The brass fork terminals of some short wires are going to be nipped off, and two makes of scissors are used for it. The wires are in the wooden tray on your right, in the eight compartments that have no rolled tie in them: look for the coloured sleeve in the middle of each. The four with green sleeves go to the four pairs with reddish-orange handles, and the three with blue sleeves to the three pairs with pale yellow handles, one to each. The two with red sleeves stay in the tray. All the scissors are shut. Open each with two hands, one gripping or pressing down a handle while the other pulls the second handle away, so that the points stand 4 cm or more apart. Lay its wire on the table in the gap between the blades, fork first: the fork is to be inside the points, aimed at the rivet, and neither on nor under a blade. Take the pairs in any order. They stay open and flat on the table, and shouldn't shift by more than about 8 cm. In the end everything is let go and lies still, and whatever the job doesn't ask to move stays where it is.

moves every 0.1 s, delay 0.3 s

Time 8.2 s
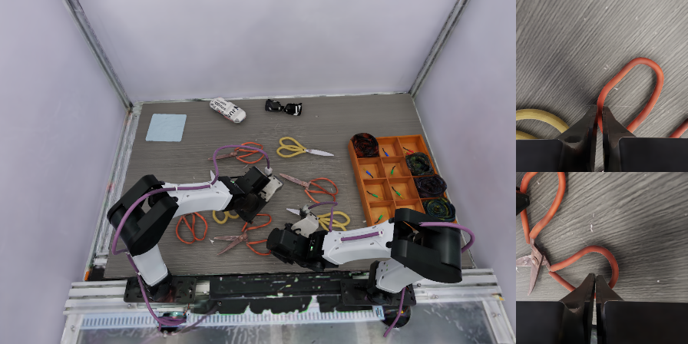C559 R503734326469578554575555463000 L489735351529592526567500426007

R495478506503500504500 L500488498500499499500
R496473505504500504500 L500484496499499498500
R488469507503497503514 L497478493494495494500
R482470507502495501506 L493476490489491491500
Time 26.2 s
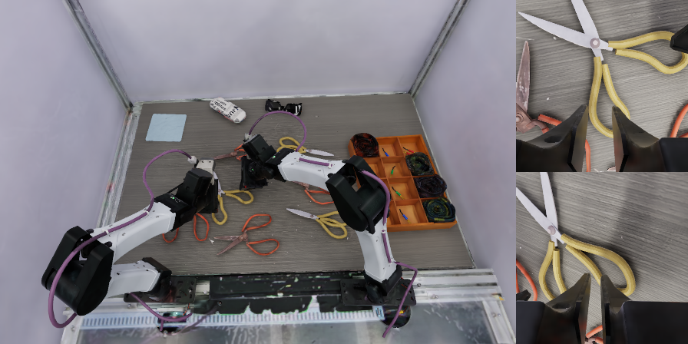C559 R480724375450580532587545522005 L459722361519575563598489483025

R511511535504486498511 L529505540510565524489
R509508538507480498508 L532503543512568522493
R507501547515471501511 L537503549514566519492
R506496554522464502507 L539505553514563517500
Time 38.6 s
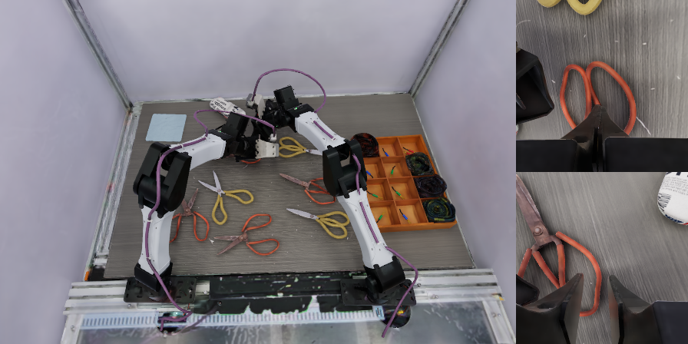C559 R487726426417553518527510596022 L490731408553578534496542409000

R500523500 L503501503
R500523500 L502502501
R500523500 L501502500
R500523500 L501503500
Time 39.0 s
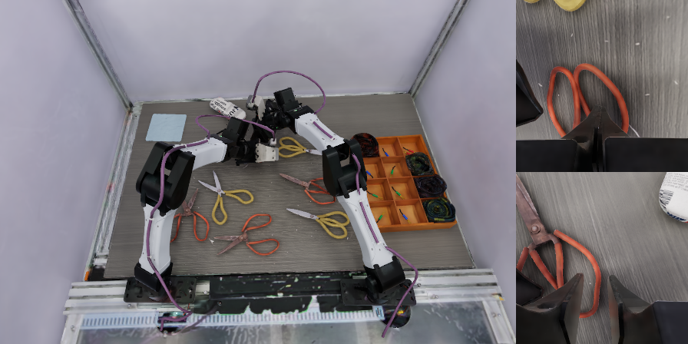C559 R487727426417553518527510596022 L490734408553578534496543410000

R500523500 L501503500
R500522499 L501503500
R501519498 L501502499
R501511498
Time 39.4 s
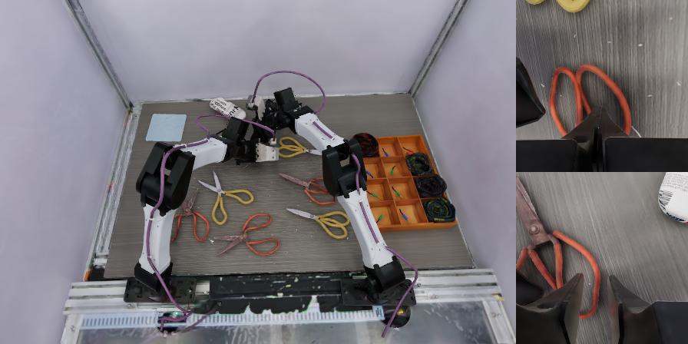C559 R487727426417553519527509596022 L490734408553577535496543410000

R501503499
hold
hold
hold
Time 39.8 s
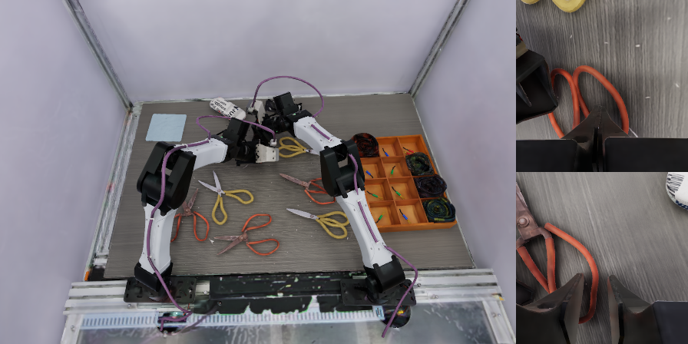C559 R487733426417553518527510596022 L490735408553578534496543410000

hold
hold
hold
hold
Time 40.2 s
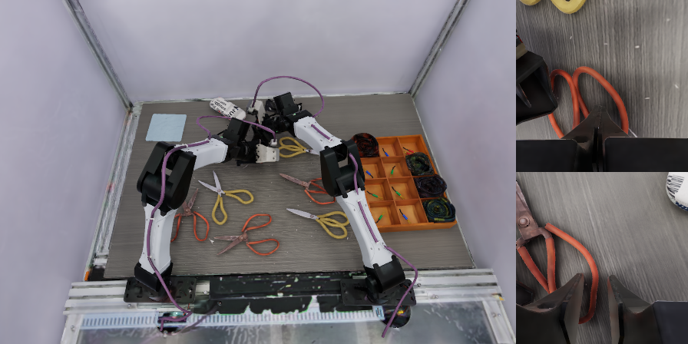C559 R487733426417553517527510596022 L491735408553578534496543410000

hold
R500503499500501500478 L500505501
R500507498500501500478 L500511500
R500505499500501500486 L502509498
R502503498 L504506494500500500500
R503497498498502497500 L503504491500500500500
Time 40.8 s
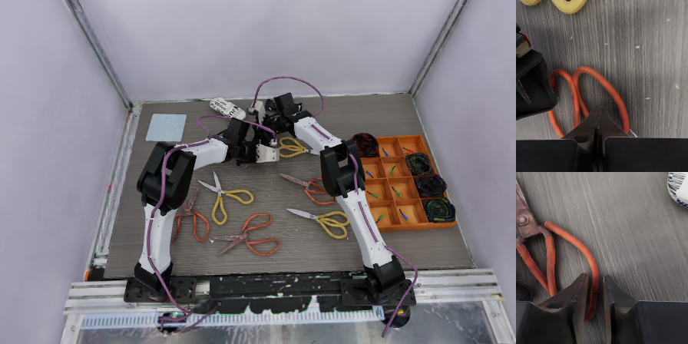C559 R487733426416552517526510596009 L491735408553577535496543410000

R503491498498503497500 L502504488500499500500
R503492499498503497496 L495504478
R503492499499504497496 L490505467497500501500
R503493499499504497496 L480505461494500501500
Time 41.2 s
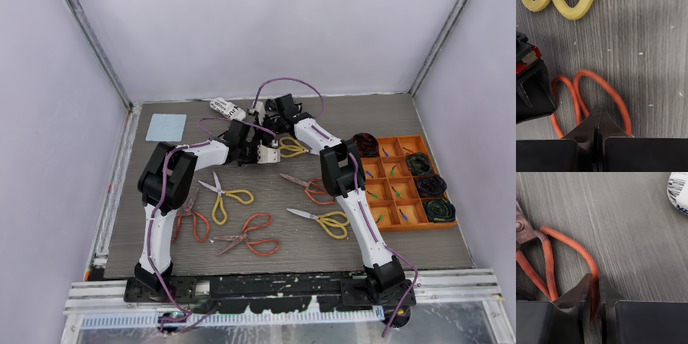C559 R487733426415550517525509596005 L492735409554575537496547412000

R503495499499504497496 L473504461493500502500
R503496498498503497496 L474505467492499502500
R503497498497503497496 L476505471492499502500
R503496498497503497496 L485500480493500502500
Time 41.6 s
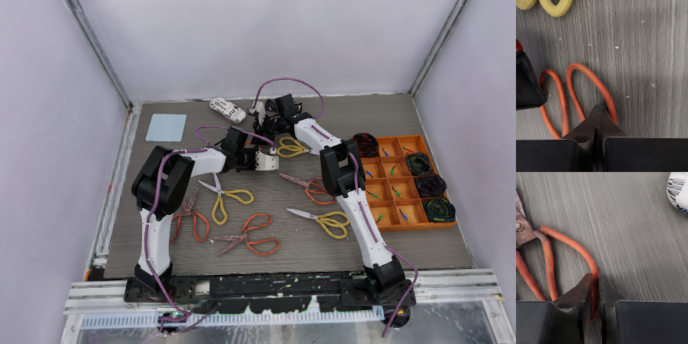C559 R487733426415550517525509596005 L490735403555574539496549413000

R503496498497503496496 L490496487493500501500
R503496498497503496496 L492496490494500501500
R503496498497503497496 L493496492494500500500
R503496498497503497496 L494496493495500500500
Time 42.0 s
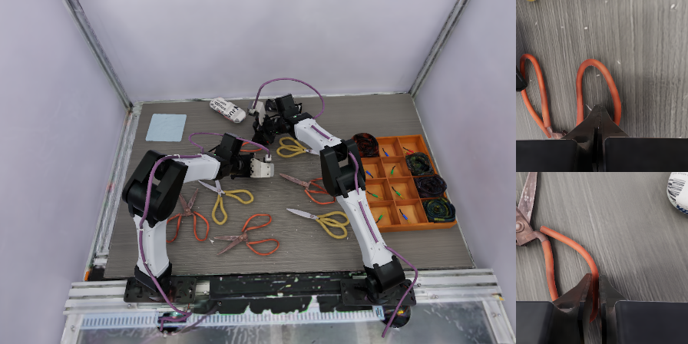C559 R487733426415550517525509596005 L486735397554576537495547412000

R503496498498503497496 L494496493495500500500
R503496498498503497496 L494496493495500500500
R503497498498502497496 L495496494495500500500
R502496499 L496496494496500500500
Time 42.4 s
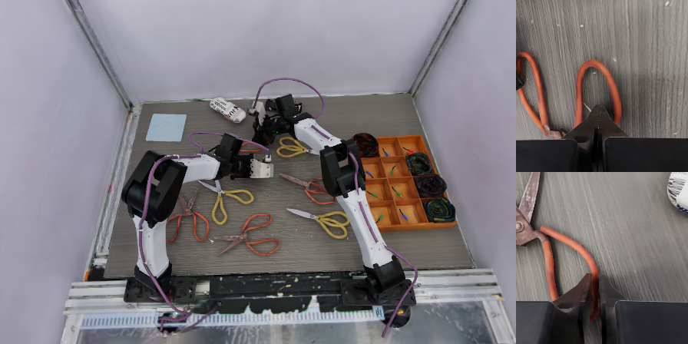C559 R487733426415550517525509596005 L486735396553576537494546412000

R501496500 L498497496497500499500
R500496501 L501497498
R499496502 L502497500
R499496502 L503497501
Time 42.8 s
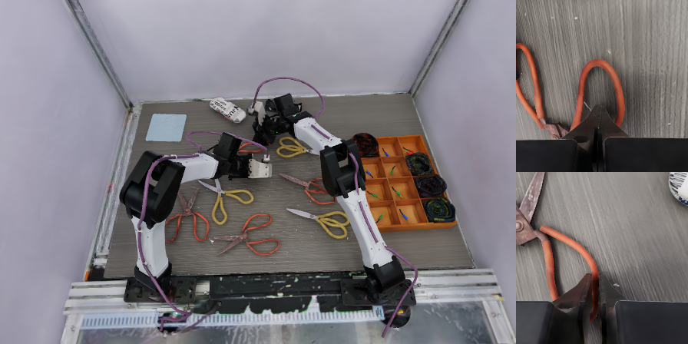C559 R488733426418554518528511596005 L484735394552578534494543410000

R499496502 L503498501
R498496502 L503498502
R498496502 L502498502
R499497502 L502498502
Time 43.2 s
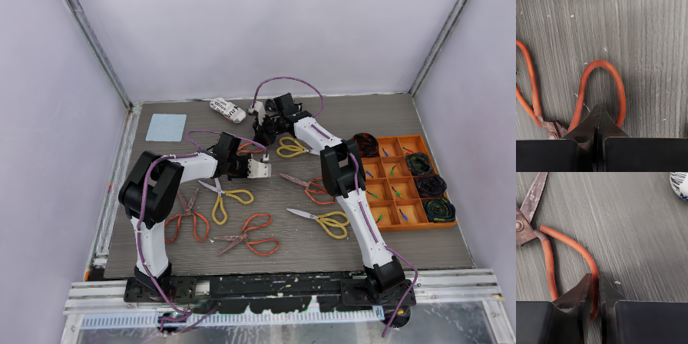C559 R488733425418555518528511595005 L484735394552579533494542409000

R499496502 L502498502
R499496502 L502498502
R499497502 L502498502
R498495502502500502519 L504497506
R497492503502500503519 L506497510
R497487503503500503517 L506488511503500499500
R497482502503500503500 L504483509504500499500
R497471501503500503500 L500483502
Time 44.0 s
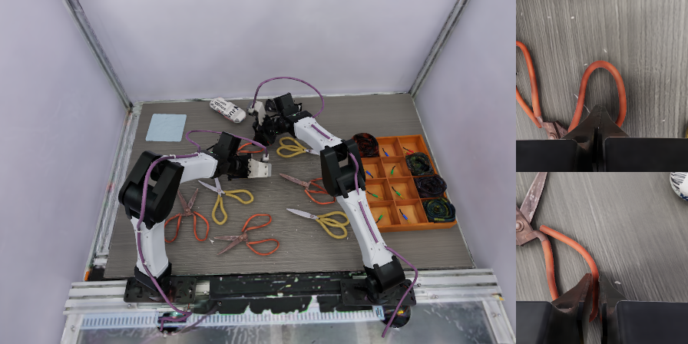C559 R488733425418554518528511595013 L484734394553578533495541409000

R498462501503500504500 L498479499
R504461503503501502500 L503473501503503502500
R511464506503502500500 L507470503505505503500
R529478505499506496500 L522483510505512506500
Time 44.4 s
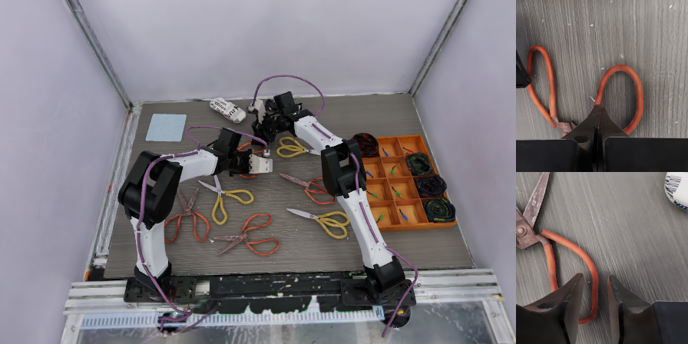C559 R488730426417553519528510595022 L485731396554577534496543410000

R547490503497509492500 L535497515505518510500
R565498503495513489500 L555505525508524512500
R576504504494515488500 L565518529509527513500
R575511506495515489500 L564527528509525513500
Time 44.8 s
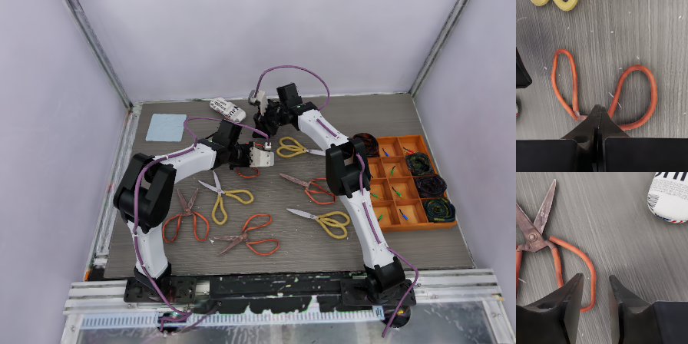C559 R491721427418553522531509595022 L489721399556575535493547412000

R570518505495514490500 L560528528509523512500
R548521500496509492500 L541526521507517510500
R529519497497505494500 L525525512505512508500
R511513496498501496500 L507524501502508508500
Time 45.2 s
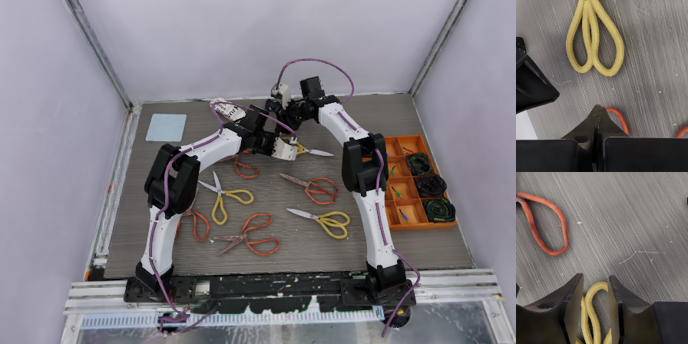C559 R513719430427561531546511588022 L510720410559575530471554421000

R501506496500499497500 L501520499501505507500
R498503497501498498500 L501517499501504505500
R498502498501498498500 L501517500501503505500
R498502498501498498500 L501518499501503505500
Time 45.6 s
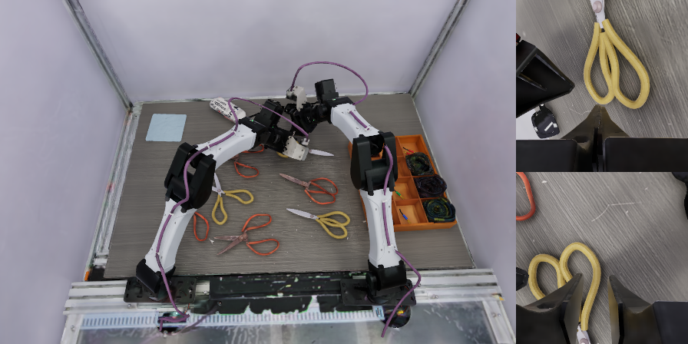C559 R524724430433566534554512583022 L518722414559576528462557427000

R498502498 L501518499501503504500
R498502498 L501517499501502504500
R497501498 L500511499501501503500
R497501498 L499505501
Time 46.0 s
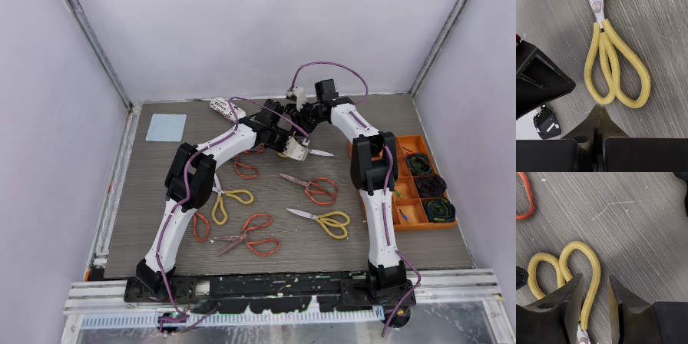C559 R524724430433566534554512583022 L519723414559576527460557428000

R498501498 L499500502
L498499502
L498499502
hold
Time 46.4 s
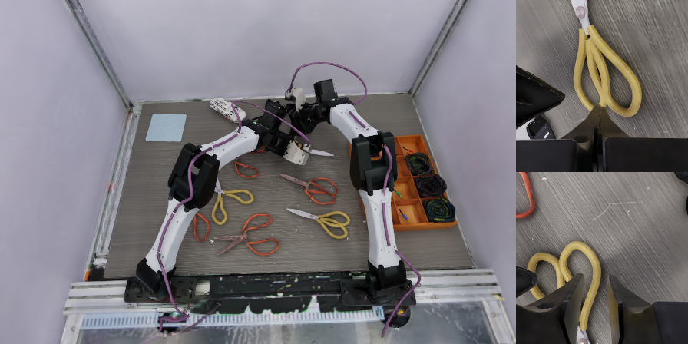C559 R524724430434567534553510584022 L519727414557578526456555429000

hold
hold
hold
hold
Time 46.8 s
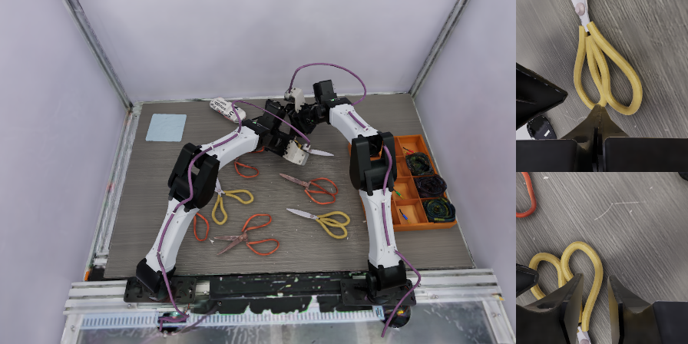C559 R524725429434567533553511584022 L519727414556578527456556429000

hold
hold
hold
hold
R500509502 L500510499
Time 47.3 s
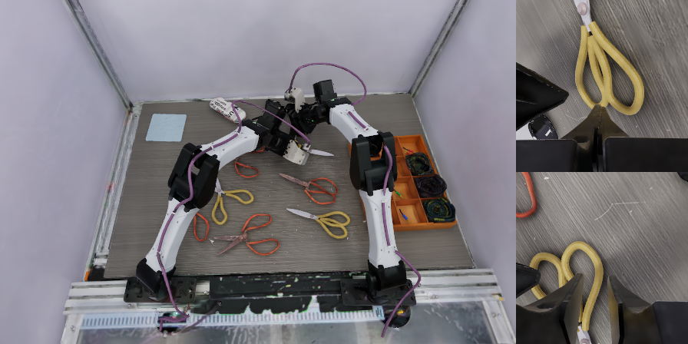C559 R524725429434567533553510584022 L519727414557578527457556429000

R499518503 L501519500
R499524502 L501523500
R499527503 L501525500
R500526503 L501523500
R499522504 L500520500
R499518505 L500514501
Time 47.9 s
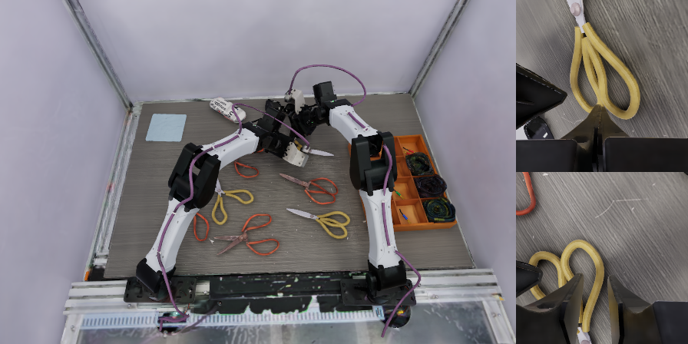C559 R524727429434567533553511584022 L519729414557578527457557430000

R499516504 L500510500
R499515504 L500509500
R499516503 L500509499
R499516503 L499509499
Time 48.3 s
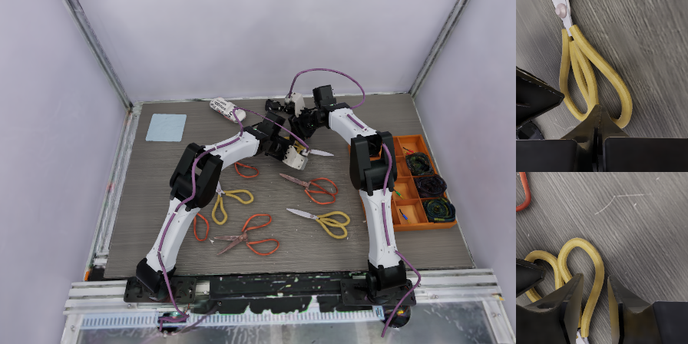C559 R524729429434567533553510584022 L519733414557577527457557430000

R500516503 L499509499
R499516502 L499509499
R499516500 L499507499
R500513499 L500503499
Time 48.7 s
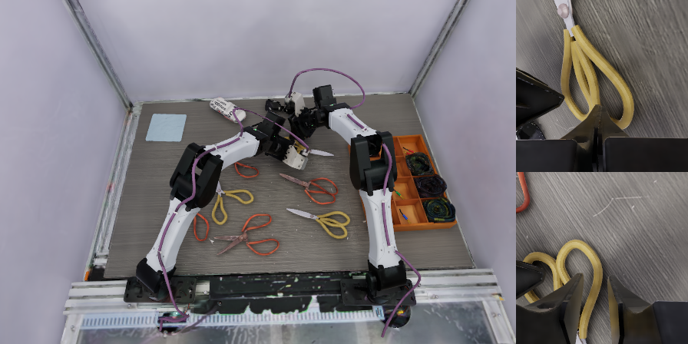C559 R524729429433566534553509584022 L519733414557577528457557430000

R500507499
hold
R500498500 L500498500
R500498500 L500498500
